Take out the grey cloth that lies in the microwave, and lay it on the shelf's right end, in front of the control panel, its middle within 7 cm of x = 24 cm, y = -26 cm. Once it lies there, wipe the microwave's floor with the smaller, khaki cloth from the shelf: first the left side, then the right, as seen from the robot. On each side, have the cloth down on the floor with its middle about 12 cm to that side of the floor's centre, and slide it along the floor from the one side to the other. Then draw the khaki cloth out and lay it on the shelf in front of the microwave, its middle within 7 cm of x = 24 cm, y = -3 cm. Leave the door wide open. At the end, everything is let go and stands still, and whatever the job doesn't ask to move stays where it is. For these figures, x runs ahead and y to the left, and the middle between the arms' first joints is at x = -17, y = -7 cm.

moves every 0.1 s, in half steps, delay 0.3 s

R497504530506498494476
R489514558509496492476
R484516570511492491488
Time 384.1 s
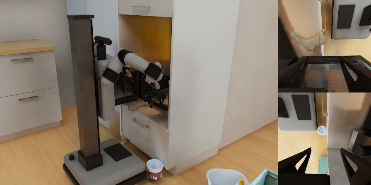C520 R531678655501600501580498560089e523592580 L478678723501600498418500442089e402591739

R484518570511492491500
R487520571512494488500e521530557
R483520569511494491500e518528557
R485514568510494489500
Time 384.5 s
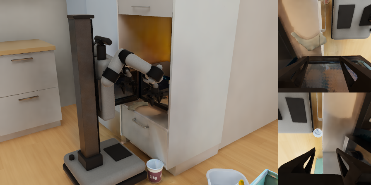C520 R531679666508599507578489562064e526597585 L478678723501600498418500442089e402591739

R494512574512494488500
R491516569512494488500
R491522566510494489500
R496522570510494489500
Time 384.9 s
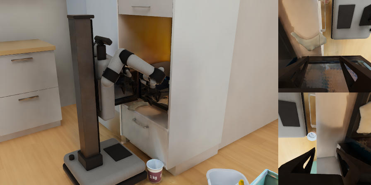C520 R530682679516597515574478564065e529604595 L478678723501600498418500442089e402591739

R497522565511494491500
R502522564511494491500
R508524568510494489500
R507522566511492491500
